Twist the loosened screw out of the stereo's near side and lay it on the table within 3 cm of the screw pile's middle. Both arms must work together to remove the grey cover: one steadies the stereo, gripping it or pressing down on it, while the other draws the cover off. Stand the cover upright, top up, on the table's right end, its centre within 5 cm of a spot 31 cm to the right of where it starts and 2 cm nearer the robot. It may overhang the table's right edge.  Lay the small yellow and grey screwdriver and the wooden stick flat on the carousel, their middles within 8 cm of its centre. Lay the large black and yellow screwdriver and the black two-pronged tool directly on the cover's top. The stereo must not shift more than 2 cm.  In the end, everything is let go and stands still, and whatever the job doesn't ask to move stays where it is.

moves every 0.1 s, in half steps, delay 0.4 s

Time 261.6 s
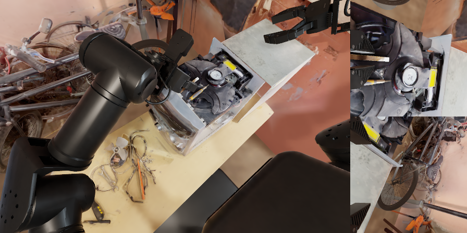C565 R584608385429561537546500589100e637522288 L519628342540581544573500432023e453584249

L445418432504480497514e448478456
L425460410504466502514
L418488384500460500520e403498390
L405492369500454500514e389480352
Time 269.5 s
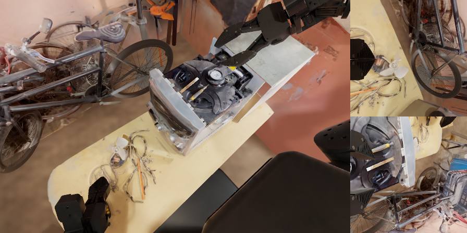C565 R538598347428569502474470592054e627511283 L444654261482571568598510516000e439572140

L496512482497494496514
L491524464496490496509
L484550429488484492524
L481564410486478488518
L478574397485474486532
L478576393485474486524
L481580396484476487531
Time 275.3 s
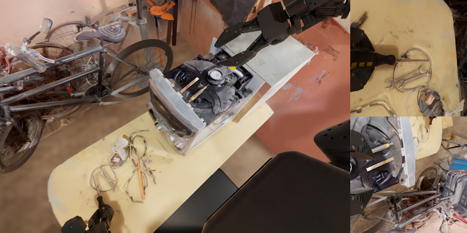C565 R538598346428569502474470592054e627511283 L434694236474585546587500549028e436581143

hold
R481494484504490497500 L500470500
R463488468507482495500 L500442500
R434482440511468492500 L507416522506510505490
R412478422514458489500 L519404539510518507490
R399484411517454488500 L529408557512526508490
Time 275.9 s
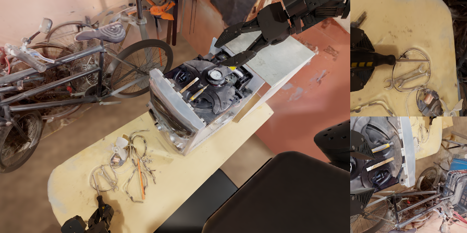C565 R538598346428569502473469591054e626511283 L434692236474585546587500549028e437580142

R399492408518452487500 L534416569514532512490
R399506408518452487500 L536418574515534514490
R400516414517454488500 L535420572513534513490
R423516432513464491500 L537418573514534512490
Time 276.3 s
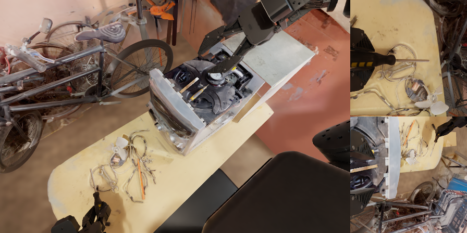C565 R523594334433574492451464580054e620508284 L436676241476582551591501541028e440572138

R445512450510474494500 L539418574514534512490
R472506477504486496500 L541418574516534513490
R490502493 L541418574516534513490
Re512506511 L546424573513534513490
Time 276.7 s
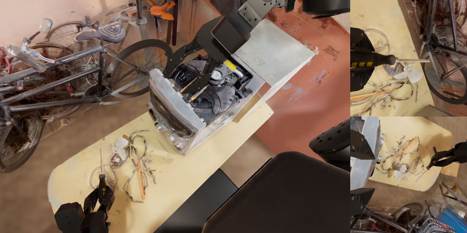C565 R504596317444581482426461555054e605504287 L443660255483575564598507519028e440571139

Re517508511 L550426575515534514490
R498496499 L557430574516532513490
L558434572514532512490
L563438570514532512490
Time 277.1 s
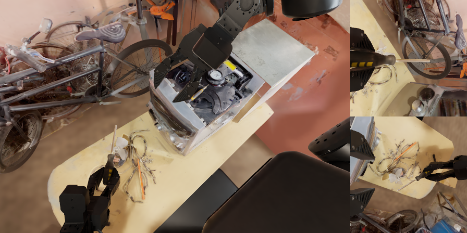C565 R499597312448583480421462548054e598503289 L452644270494567574599514495028e436574143

L565440571514530512490
L570444569514532512490e474558592
L569442571514532512490e481560600
L560452559512526508490
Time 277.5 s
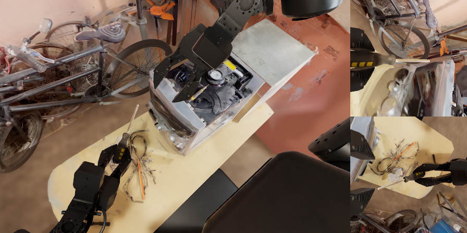C565 R499597312448583479421462547054e600504290 L464631284507560580593525474028e429582155

L549462549510520507490
L525480526505510503490
L508496506
hold
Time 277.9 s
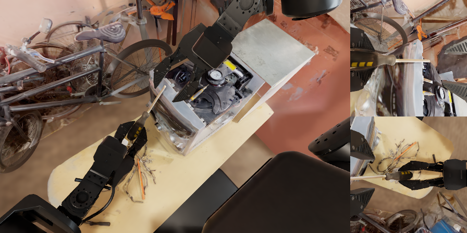C565 R499597312448583479421462547054e600504290 L478619298520553582583536456028e424591172

hold
hold
hold
hold
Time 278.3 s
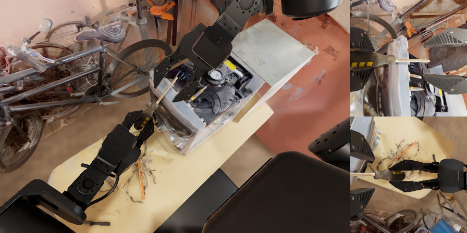C565 R499597312448583479421462547054e600504290 L483615303525550583579539452028e424593180

hold
R485520495
R471540490
R467558485500500500494
R465562485500500500494
R472556484499498497489
R479546485499498497492e473516531
R488524494499500497460e493512523
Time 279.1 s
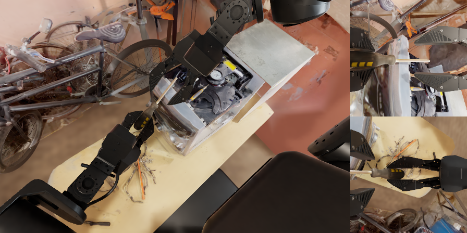C565 R494601312446582480422460548053e596504293 L483616303525551583579539452028e424593180

R495506493498500499460
R498498499499500502468
R498498499499500502480
R498498499500500500480
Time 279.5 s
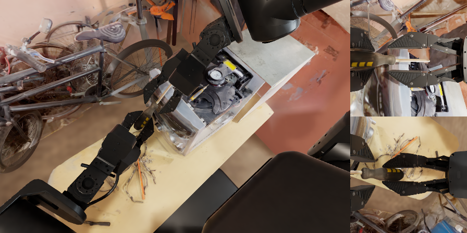C565 R489611310448583480421461547038e588506298 L483616303525551583579539452028e424593180

R498500499500500500480
hold
hold
hold
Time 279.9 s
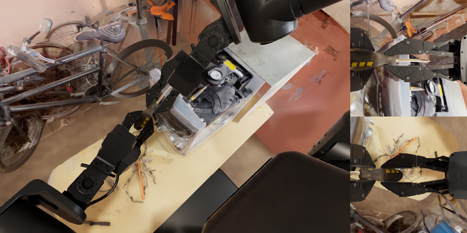C565 R489612309448583480421462547022e588507299 L483616303525551583579539452028e424593180

hold
hold
hold
L502500501500500500523
L502500501500500500523
L502500501500500500520
L500500500500500500509
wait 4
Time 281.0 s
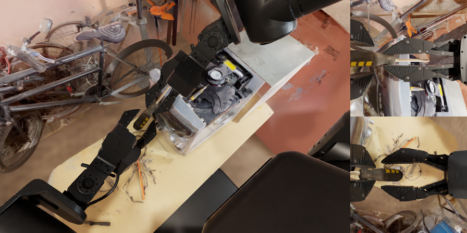C565 R488612309448583479421461547022e588507299 L483616303525551583579539452048e424593180

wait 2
L494486477
L487472455
R520484514 L461476431496506503500
R536468530 L443488413494512504500
R555450555497508505490 L421530422487516507500
R572444570495514506490 L416568435483524507500
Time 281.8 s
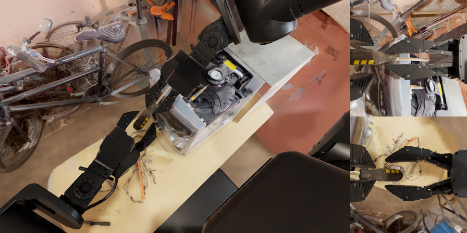C565 R488612309448583479421461547022e589507299 L482614300525551582579538452050e424591175

R581460588487532509490 L407584440480524503496
R580476599481548515490 L405586440479522503500
R584492599477556515490e594532492 L407584440480524503495
R585496597475558514490 L410582439480524503500
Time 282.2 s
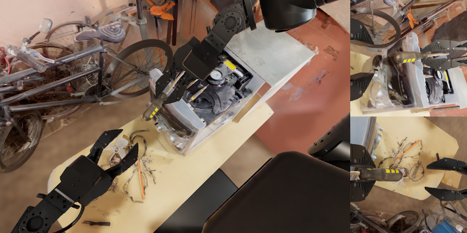C565 R498605316447582480422462550022e599508298 L471615284533557575570538440050e429580155

R584496596474556516490 L414584439480522503500
R584498596476556517490 L420584437482524504500
R583498601477558515490 L424586432482524504500
R585498602475558514490 L427588432483524503500
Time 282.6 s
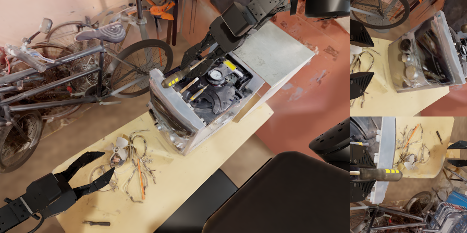C565 R515601337435575489447465578022e617512296 L453632271545568558555531422046e431580151

R585498602475556514490 L433590428483524503500
R586500600477556515490 L437592425482522504500e498560535
R586502595478554513490 L442590424482522504500e502562537
R589504594478552513490 L446588425485522503500
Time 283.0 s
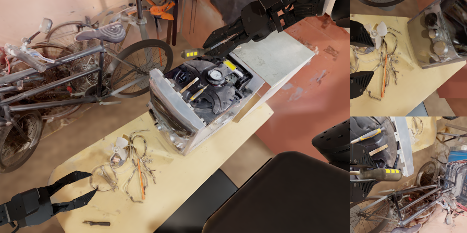C565 R532601357426567506487478597022e627516293 L437649257552576539537522409045e429586156

R598516581483542512490 L447588424485520503500
R605530567487534509490e511514510 L450588425485520503500
R611546543490520506490e516522513 L458570441487516503500
R614558527495510502490 L468552457492512503500
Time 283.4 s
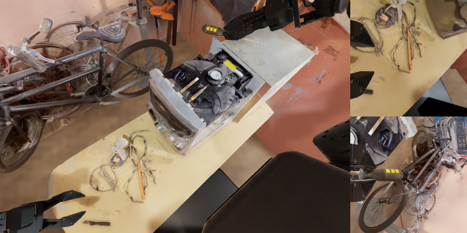C565 R550601377426562524529496596022e631518292 L425668241555582518517510402045e428598164

R605566515497506501490 L481526479496504503500
R588562511 L494506495
R549562505 Le491484504
R517562502 Le491482504
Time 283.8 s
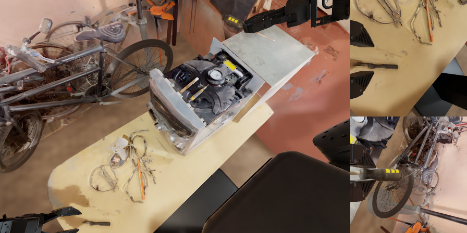C565 R571608389428561534547506588022e634522294 L416684227554584502502501400045e429607175

R501536498 L496500494
R501514498
L498498504
hold
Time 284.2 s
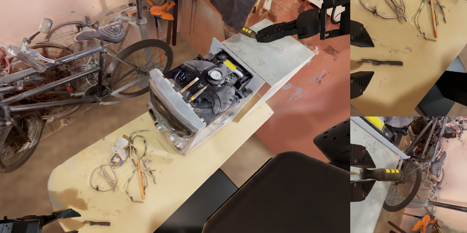C565 R586620391429561535548506587022e639529297 L415686225554584502502501400045e429608178

hold
hold
hold
hold
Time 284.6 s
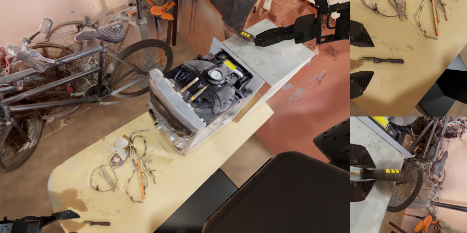C565 R586623391429561535549507587022e639531298 L415686224554584501502500400045e428607178

hold
R500504500
R500506500
R500508500
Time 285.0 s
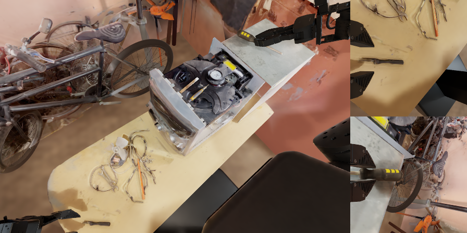C565 R586623391429561535548507587022e639531298 L415686225554584501502500400045e428607179

R500506500
R500508500
R500508500
R502510501
R502508501
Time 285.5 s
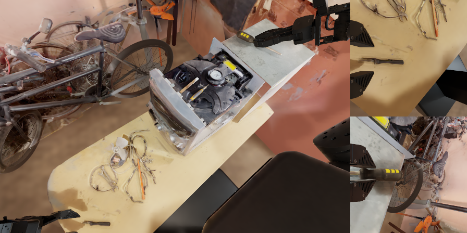C565 R586624390428561535548507587022e639532299 L415686225554584501502500400045e428607179

R502508501
R500506500
R500508500
R500508500
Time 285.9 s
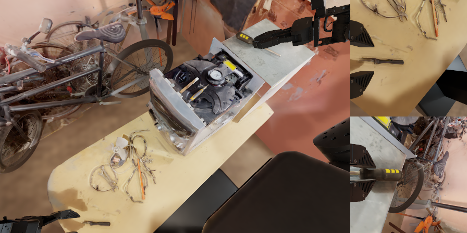C565 R586626390428561535548507587022e640533299 L415685225554584501502500400045e428607179

R501512498
R500500500
R500500500500500500490
hold
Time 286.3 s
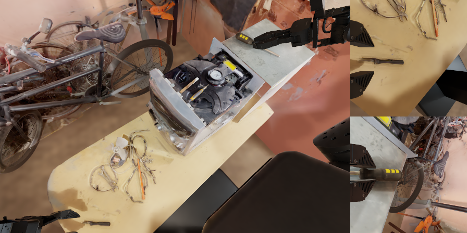C565 R586627391428560535548506587022e640534300 L415685225554584501502500400045e428607179

hold
hold
hold
R500502500500500500522 L512516499500504500500
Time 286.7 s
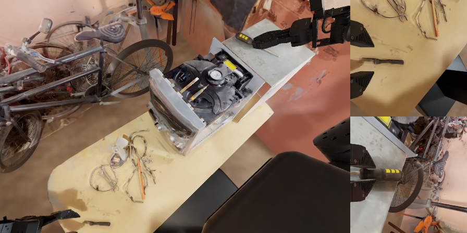C565 R585627391428560535548506587022e640534300 L415685225554584501502500400045e428607179

R500502500500500500522 L521532497500508500500
R500500500500500500518 L536546496498510499500
R500498500500500500508 L540552496498510499500
L534544495499508497492
L528536498499504497492
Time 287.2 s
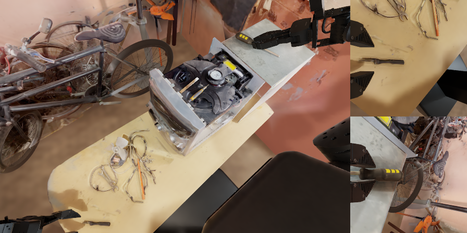C565 R585627391428560535548506588029e640534300 L415687225553585501500501400045e428607179

L521532497500500500488e502502501
L521530497500500500492e500502500
L510516494497502501464
L504504497498500499467
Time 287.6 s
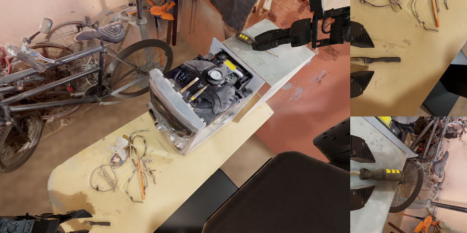C565 R585627391428560535548506587042e640534300 L422696224553584497495500400041e430611181

L504504500498500499477
L504504500498500499486
L504504500498502499486
L504504500500502500486
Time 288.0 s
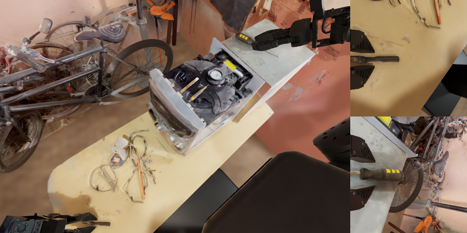C565 R585627391428560535548506587042e640534300 L424700224553585497495500400019e430611181

L504504500
L504504500
L504504500
L504504497
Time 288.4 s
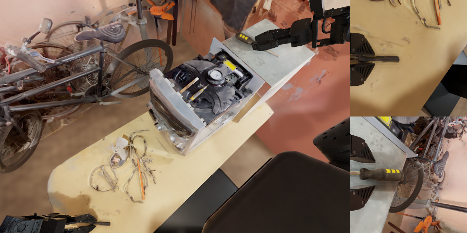C565 R586627391428560535548506587042e640534300 L424700224553584497495500400015e430611181

L504504497
L503504499
L503504499
L504504497
L505504498
L504504500
L503504499
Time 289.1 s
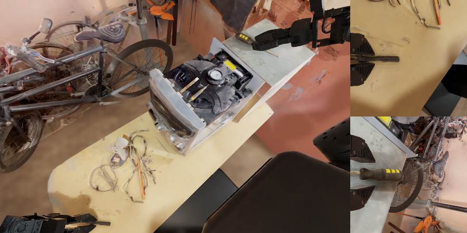C565 R585627391428560535548506587042e640534300 L424700224553585498494501400015e430611181

L504504497
L504504497
L503504499
R500474500501500503500 L503486499
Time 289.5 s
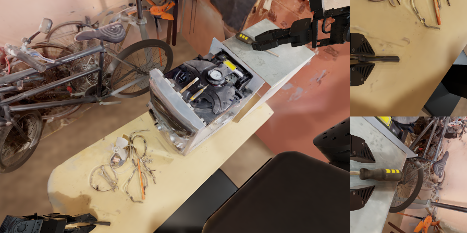C565 R585627391428560535548506587042e640534300 L424700224553585498494501400015e430611181

R500448500504500506500 L503468499
R488420489509494505500 L501446498
R471404474512488504500 L500436500
R439426449515474497500 L505420512503498499490
R414458427519462489500 L512408522504494500490
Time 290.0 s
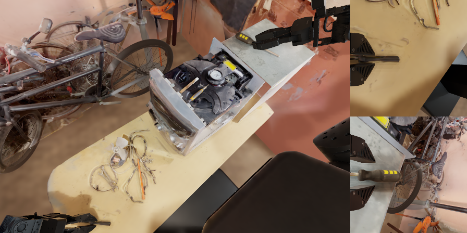C565 R585623391427559535548507588042e640532298 L425698224554584497494500400015e430610179

R404476415518458487500 L525414544510488498490
R407474419519458485500 L537424564513482496490
R405476418519458485500e465462489 L544432572513478496490
R403478417516458486500e462462492 L543432571515478497490
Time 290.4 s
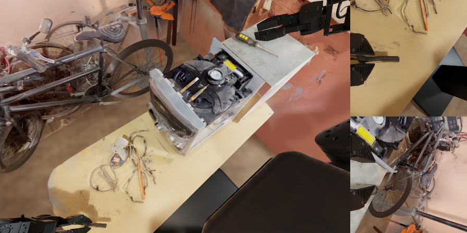C565 R576608383423556530535498594042e638525291 L425684225554584499497500400015e428602170

R407486414516458486500 L544434572515478497490
R404484415518458487500 L544434572515478497490
R404486415518458487500 L545432570516478495490
R405488414521456486500 L545432570516478495490
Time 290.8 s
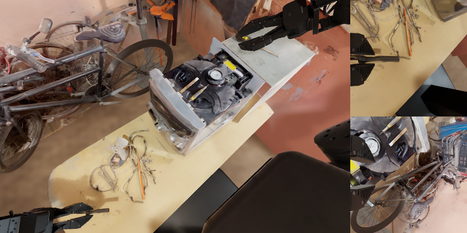C565 R557603366423562514504483598042e633518288 L432669238555582515513509401015e428593162

R405492414520456488500 L546434568515478497490
R403492413518456487500 L550434570515478497490
R403496413518456487500 L553436567513480496490
R403498413519454489500 L556438567513480496490
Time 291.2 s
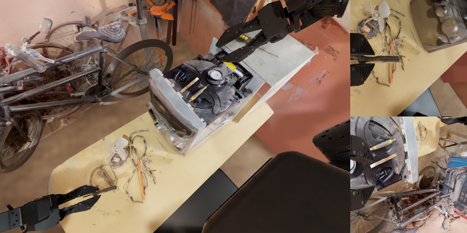C565 R538600349427568500473471592042e626513287 L441656253554577534531519407015e429587156

R407500414519456489500 L556440567514478498490
R407498417519458489500 L559442566514480498490
R425498435516466490500 L564442564513480496490
R444500451511474492500 L568442564513480496490
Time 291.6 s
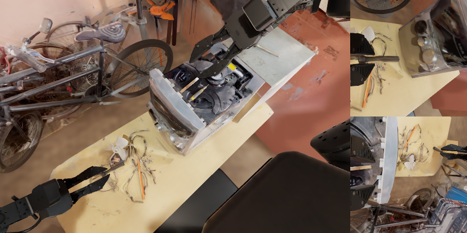C565 R518598331436575488443464574042e615508289 L450643268549571551548527416015e429584154

R472500477504486497500 L571444563515482497490
R490500493 L574446562515482497490e487546552
L572448561514482498490e487558570
L575446560515482497490
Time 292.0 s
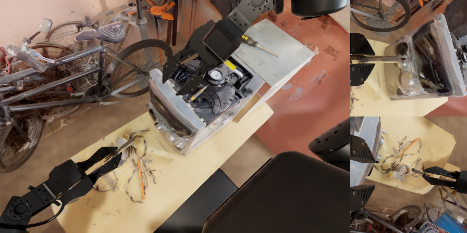C565 R501597317445582481424461551042e602504290 L461632282540564566563533430015e428585157

L563452552513486497490
Re512506508 L552458544510488498490
Re512506508 L528474523505494498490
L512488506
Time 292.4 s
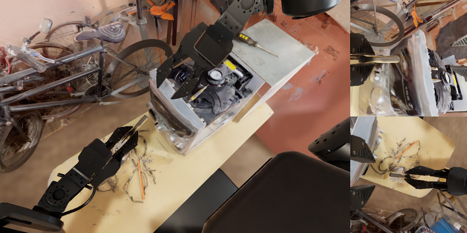C565 R499598315447582480421461548042e599503290 L475622296530556577575537445015e426593168

L498496499
hold
hold
hold
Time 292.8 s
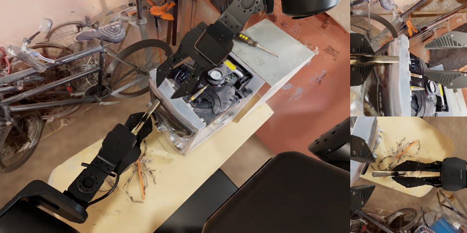C565 R499597315446582479422461548042e600504291 L483616303525551582579538452015e425599182

hold
hold
hold
hold
R486520493
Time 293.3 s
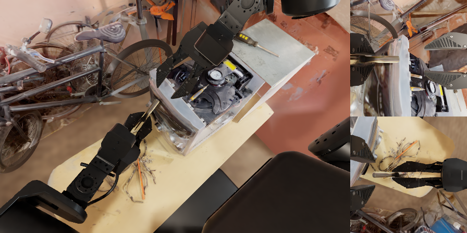C565 R499597315447582480421461548042e599504292 L483616303525551582579539452015e425599181

R471540487
R465558480
R463562481
R471554483499498497493
R478544486501500498493e474516529
R487522495501500498460e494512521
R495506493498498499463
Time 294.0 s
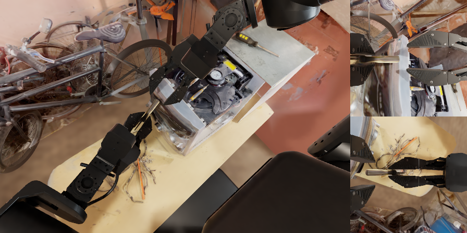C565 R493605313446582480422460548042e593505295 L483616303525551582579539452015e425599181

R497498501500500500475
R499500502500500500487
R499500502500500500487
R499498502502500501487
